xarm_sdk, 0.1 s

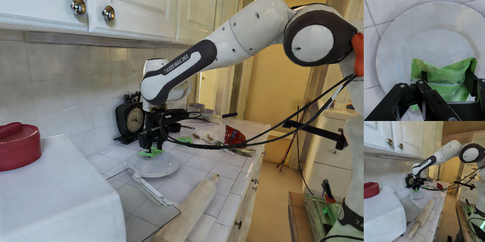R 660 -77 72, 0 0 -100, 36 93 0, 52. Camera 325 624 455, 30 -90 -31, -94 -33 6
arm.set_servo_cartesian([660.2, -76.6, 71.8, 179.9, -0.1, 159.1])
arm.set_gripper_position(501)

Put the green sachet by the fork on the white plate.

arm.set_servo_cartesian([661.8, -77.3, 70.8, 180.1, 0.2, 158.9])
arm.set_gripper_position(340)
